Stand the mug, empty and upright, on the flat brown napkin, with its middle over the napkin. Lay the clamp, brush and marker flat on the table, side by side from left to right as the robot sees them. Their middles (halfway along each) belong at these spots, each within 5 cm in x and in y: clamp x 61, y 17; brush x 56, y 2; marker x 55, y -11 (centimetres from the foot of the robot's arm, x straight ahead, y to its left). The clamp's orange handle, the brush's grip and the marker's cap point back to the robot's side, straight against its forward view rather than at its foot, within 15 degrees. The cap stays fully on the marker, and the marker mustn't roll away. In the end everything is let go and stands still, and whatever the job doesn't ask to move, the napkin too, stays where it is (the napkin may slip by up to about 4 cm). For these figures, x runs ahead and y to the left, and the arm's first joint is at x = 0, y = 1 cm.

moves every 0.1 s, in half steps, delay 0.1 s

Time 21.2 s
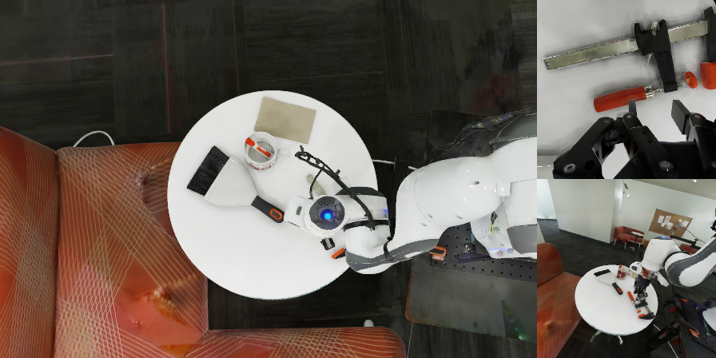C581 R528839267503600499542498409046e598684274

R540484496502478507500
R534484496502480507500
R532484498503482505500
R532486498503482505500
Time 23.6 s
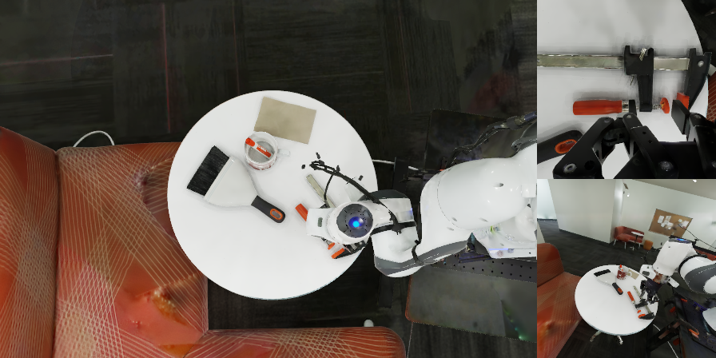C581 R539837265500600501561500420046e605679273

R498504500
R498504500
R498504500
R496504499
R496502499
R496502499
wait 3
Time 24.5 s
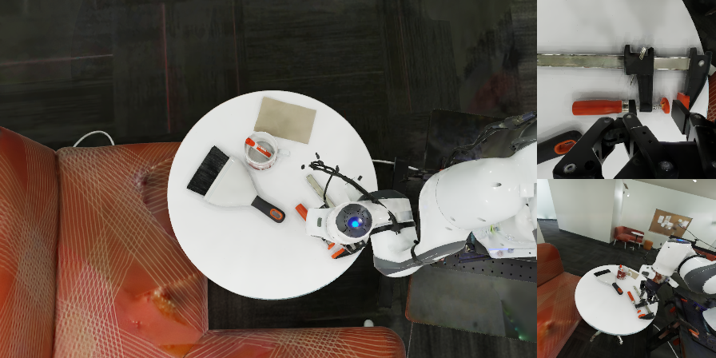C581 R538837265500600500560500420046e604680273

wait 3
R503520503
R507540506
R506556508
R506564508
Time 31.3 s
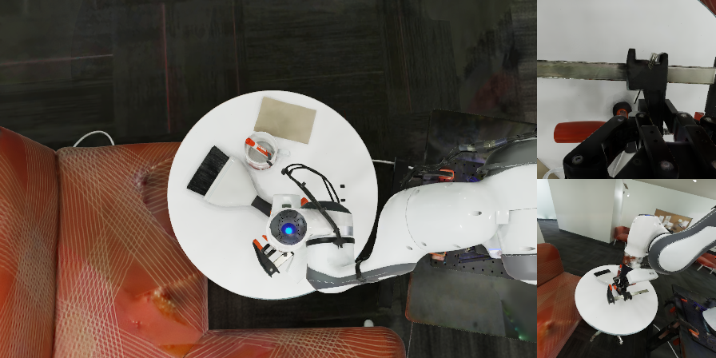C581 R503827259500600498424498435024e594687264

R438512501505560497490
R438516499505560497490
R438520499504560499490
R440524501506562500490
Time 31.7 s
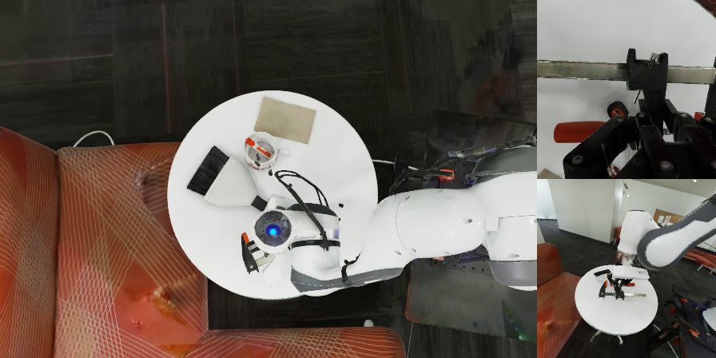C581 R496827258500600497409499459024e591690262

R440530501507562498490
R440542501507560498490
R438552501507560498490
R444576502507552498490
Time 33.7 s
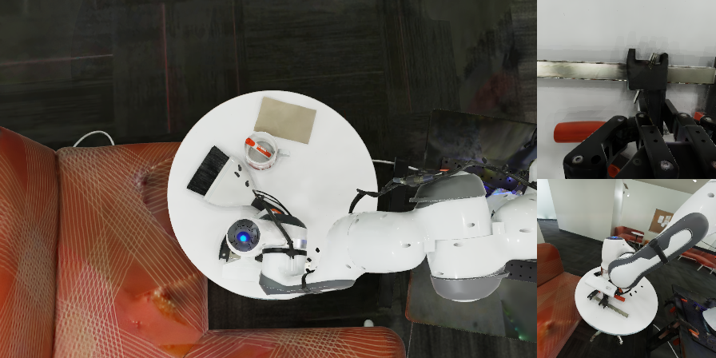C581 R484851256503600498401503510024e575712256

R484516506505504505520
R488516507505504503520
R494516507506504501513
R500516506
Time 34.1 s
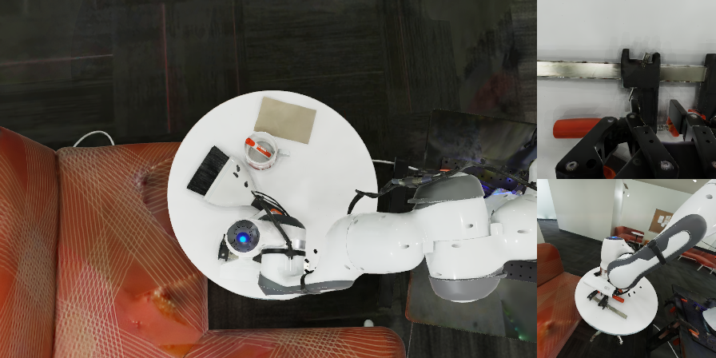C581 R481851256500600498401501511042e574713256

R503514505
R503508505
R503502505
hold
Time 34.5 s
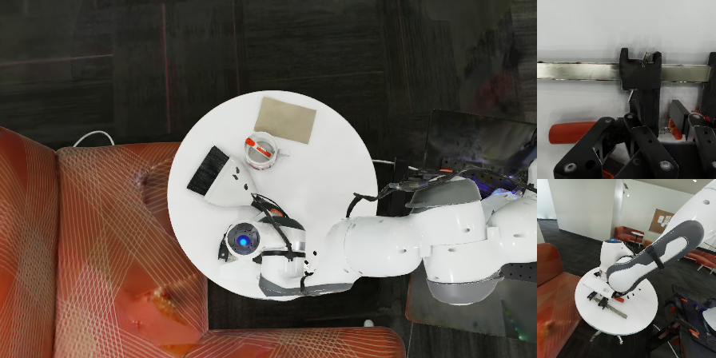C581 R482853257500600500401500512044e574714255

hold
hold
hold
hold
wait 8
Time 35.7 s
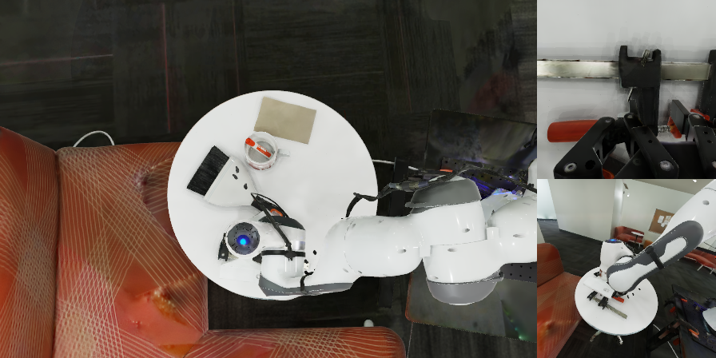C581 R482853257500600501401500512044e574714255

hold
hold
hold
R504500499
R504500499
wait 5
R500466500
R500434502500496500500
R503416513498482500518
R510412527499466498518
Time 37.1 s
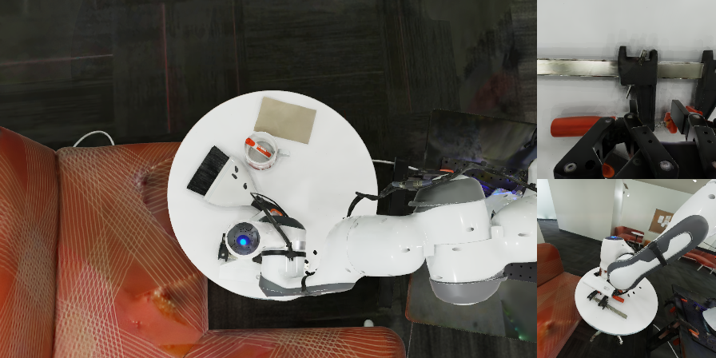C581 R481849257500600501401499511046e575712255

R514434541499452498514
R517458546499446498505
R519482546499442498500
R518494544499440498500
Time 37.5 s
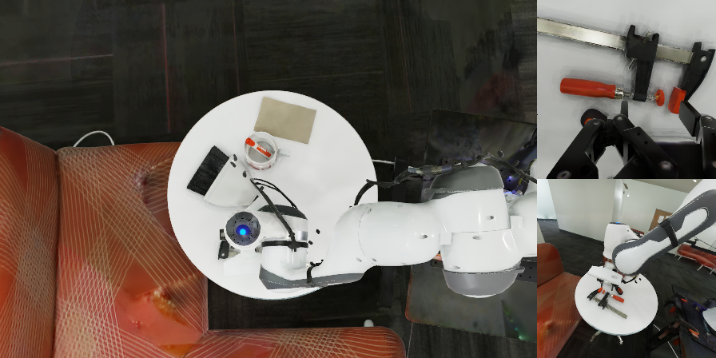C581 R481838263499600501400499491062e579705259

R514500541499440498500
R510502540499440498500
R508502541498440500500
R506502541498440500500
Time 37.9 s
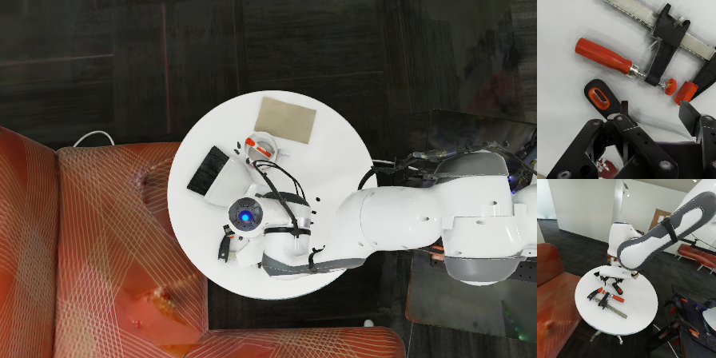C581 R484838269501600501407501463062e579703264

R506500543498440501500
R504500542500440502500
R503500530500456502500
R499502527500460502500
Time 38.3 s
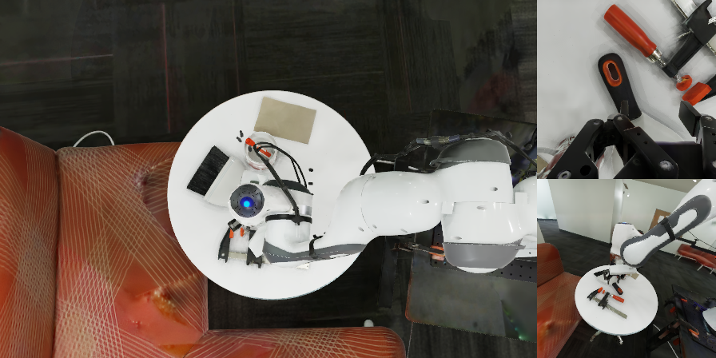C581 R485838276501600501421501439062e580702269

R500502523500460502500
R498504522500462502500
R497504518498472501500
R497504518497474503500
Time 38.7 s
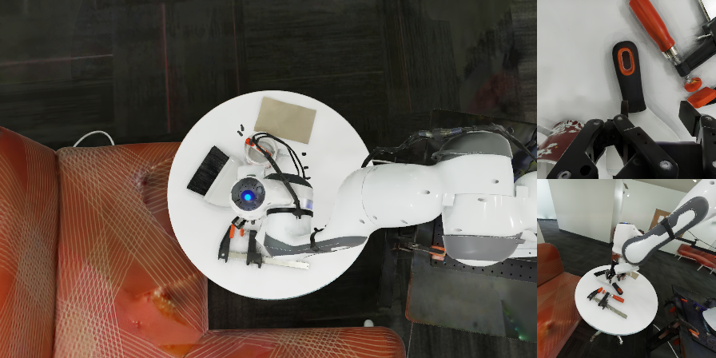C581 R486837279502600501432502427062e580702271

R497502518499474504500
R498502522500472502500
R498502522499470504500
R497504520499474504500
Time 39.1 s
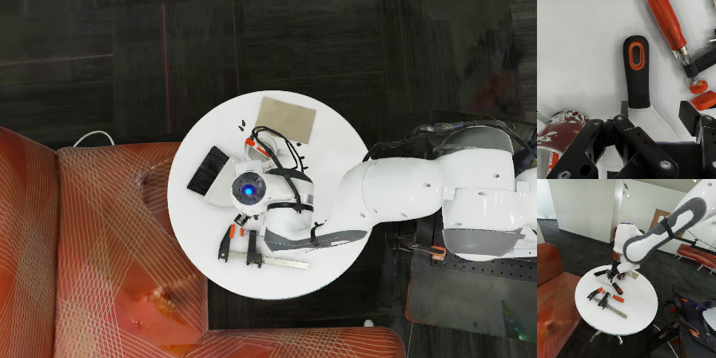C581 R486837282502600500441501419062e580702273

R497504514499482504500
R494504509499488504500
R493504504499492504500
R493504502499492504500
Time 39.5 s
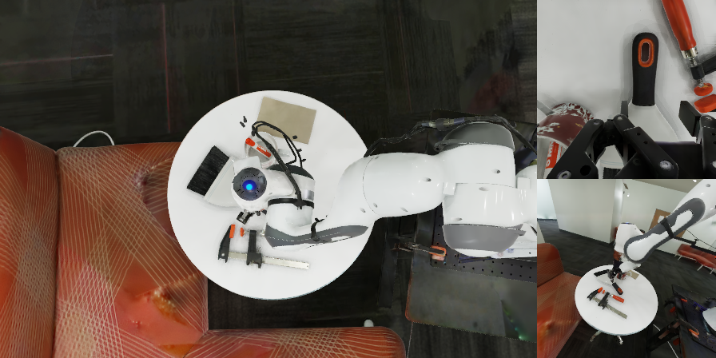C581 R487837283502600500447501416062e581701275

R493504504499494504500
R493504504499494504500
R495504505
R495504503
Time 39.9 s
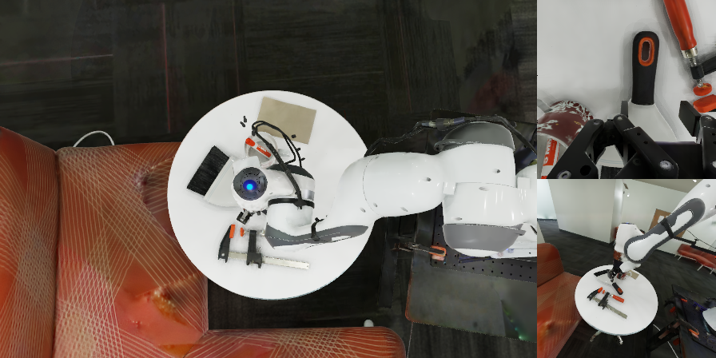C581 R486837284501600500448501414062e581701275

R498504500
R499504498
R499504498
R499502498
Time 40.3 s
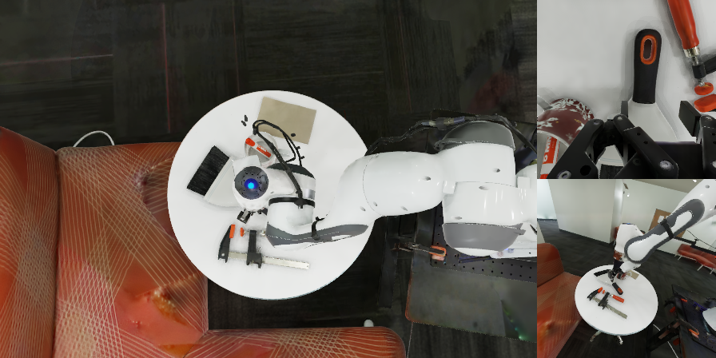C581 R486838284500600500450500414062e581701275

hold
hold
hold
hold
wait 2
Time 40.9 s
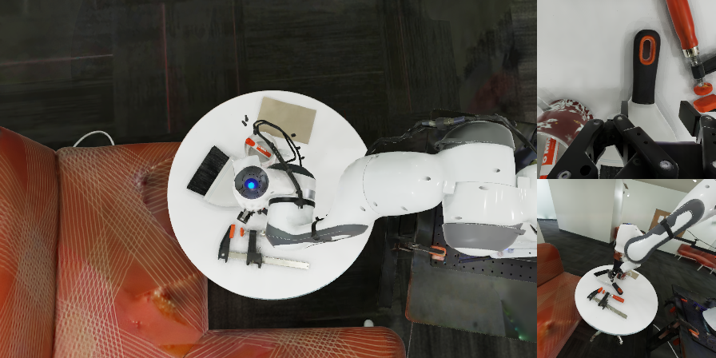C581 R486838284500600500449500414062e580701275

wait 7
R501522502500502500500
R505542505500504500500
R505556505
R504562507
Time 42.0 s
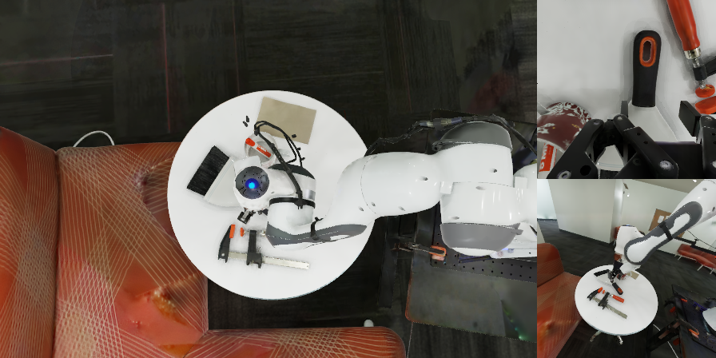C581 R486840284500600499449499414062e580703275

R502558507
R498550508
R494542507
R492538506
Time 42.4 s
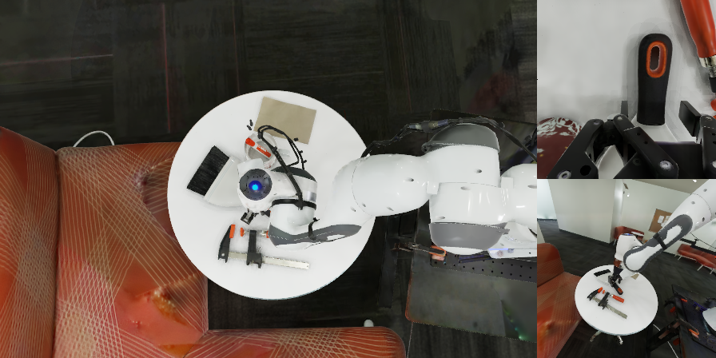C581 R488849284500600499448499414062e577707276

R490524506
R490514506
R492504506502502500460
R493500504502502500460
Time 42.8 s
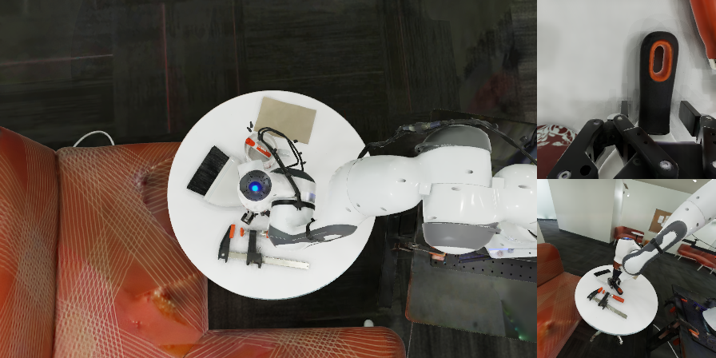C581 R488854284500600499448499415060e575710276

R495498505502502500460
R495498505502502500460
R497500505502502499460
R499500504502502499464
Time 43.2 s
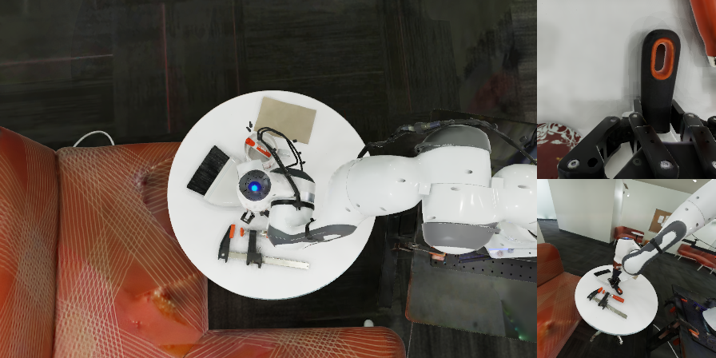C581 R487853284500600499448499415036e575710276

R499500504502502499465
R500500500502500499465
hold
hold
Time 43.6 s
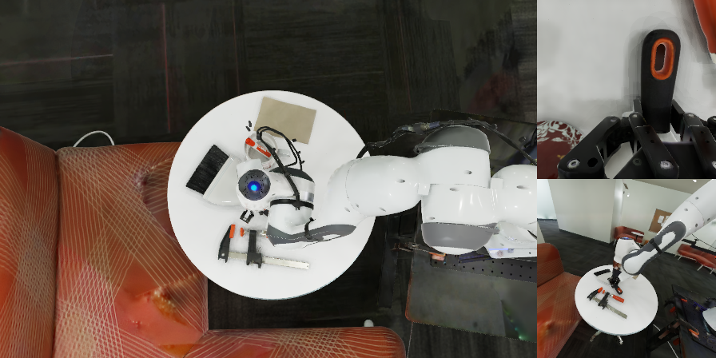C581 R487853285500600500448500415036e575711276

hold
hold
R504474501
R504450501
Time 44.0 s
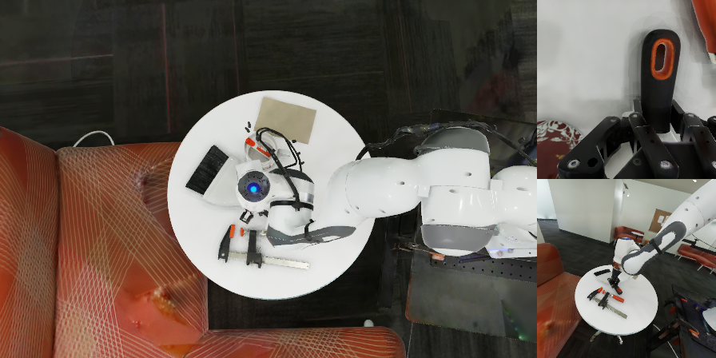C581 R486853284500600500448500415036e575710275

R504424501
R506404501
R510418501
R515442500
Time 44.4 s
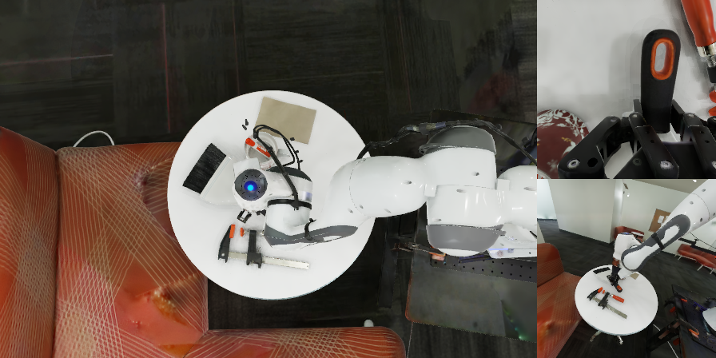C581 R485847284500600500448500415036e576708275

R520468501
R523484500
R522488502
R518486501
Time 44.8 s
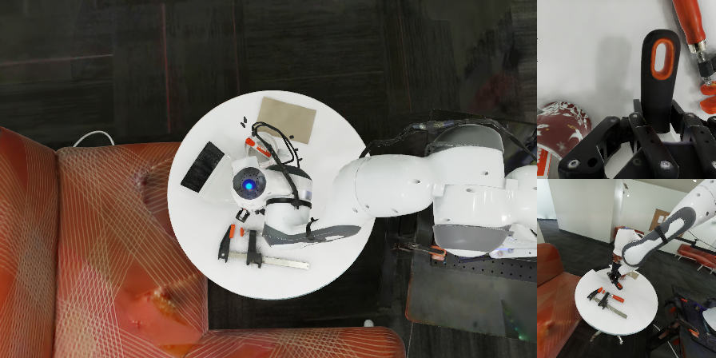C581 R485843284500600500448500415036e578705275

R515484500
R510484501
R506488500
R504494501
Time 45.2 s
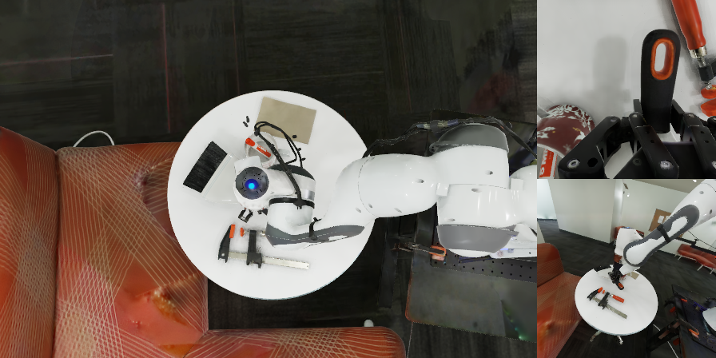C581 R487841284500600500448500415036e579703275

hold
R500504502
R498506501
R496504501
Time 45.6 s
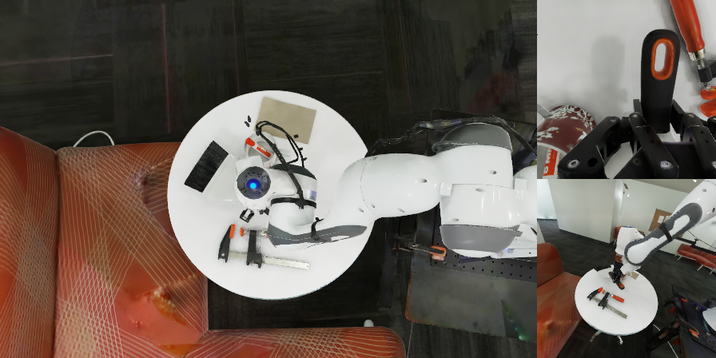C581 R487840284501600500448501415036e580702275

R496504501
R496504501
R496504501
R496504501
R496504501
R496504501
R496504501
R496504501
R494502500
R494502500
R494500500
hold
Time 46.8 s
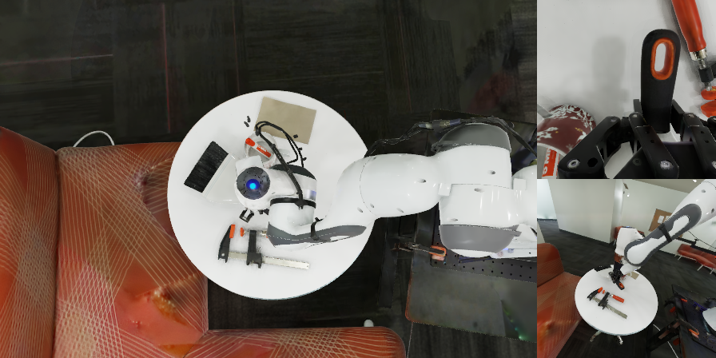C581 R487841284501600500448501415036e580703275

hold
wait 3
R502466500
R502432500
R504386499
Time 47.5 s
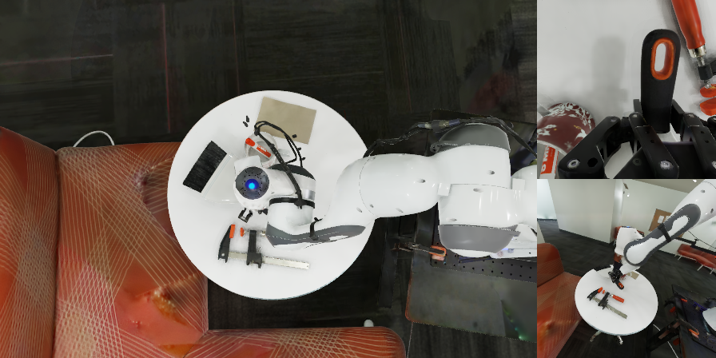C581 R486840285500600500448500415036e580702275

R510350501
R542340498500492500490
R573346498500484500490
R606394496499476498490
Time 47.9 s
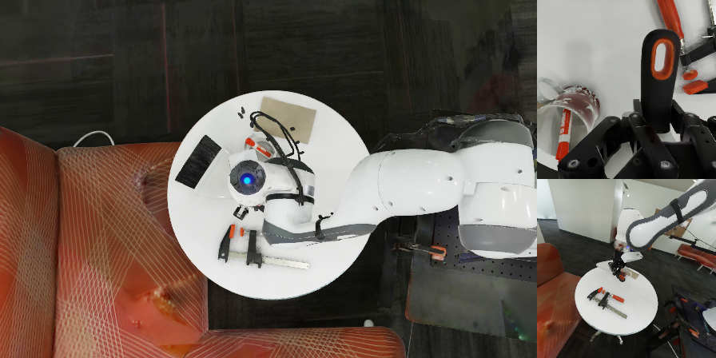C581 R485822285499600501449500414036e587694274

R627438495499470498490
R637472498499468498490
R610488499498474500490
R601496499499474504490
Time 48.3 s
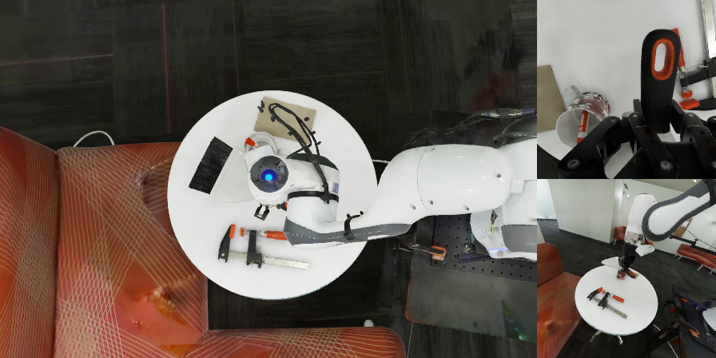C581 R498812285502600501459501409036e598684273

R599500499499470506490
R606502496499468506490
R588500496499474506490
R580516496499476506490
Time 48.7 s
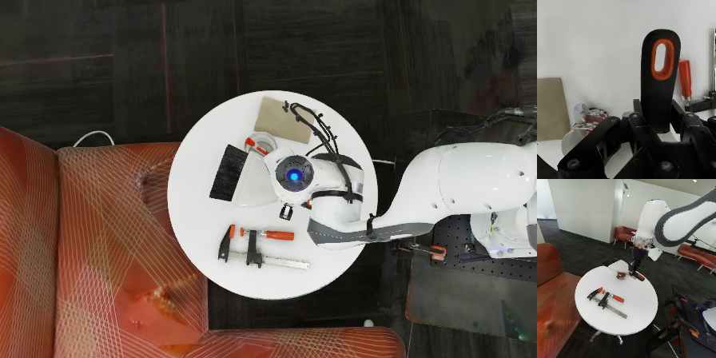C581 R511813285503600500471501404036e605679273

R574534494498476508490
R573554496498476508490
R557542496498482508490
R540552496499488506490
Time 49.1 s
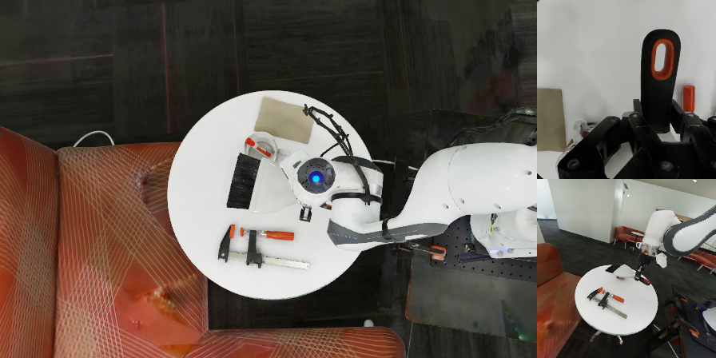C581 R521819285503600500480501402036e608678273

R521564497498490508490
R511582497499492506490
R507572498499494506490
R502580499499494506490
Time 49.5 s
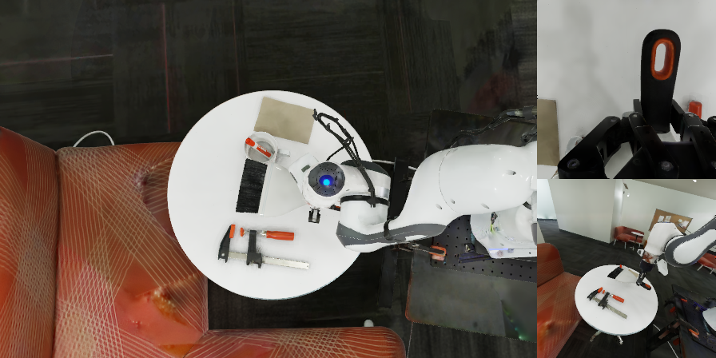C581 R526828284503600501483501401036e605679274

R499580498499496506490
R499580498499496506490
R496572499499496506490
R492562498499496506490
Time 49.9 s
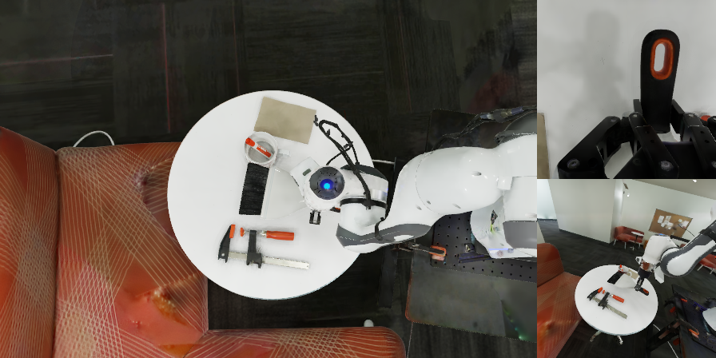C581 R527840284502600501484501401036e597685275

R490550499499496506490
R488540499499496506490
R488532499499496506490
R490522498499496506490
